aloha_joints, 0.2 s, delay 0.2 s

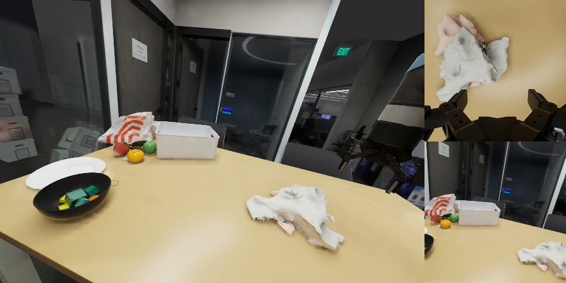R joints -192 -96 100 -94 -90 51, 466 41 264, 1 0 -100, -89 -46 -1, 85. Camera 202 514 418, 93 -15 -34, -9 -98 16
[-3.346, -1.682, 1.740, -1.644, -1.565, 0.889, 1.00]

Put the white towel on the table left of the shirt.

[-3.173, -1.438, 1.685, -1.823, -1.569, 1.315, 1.00]
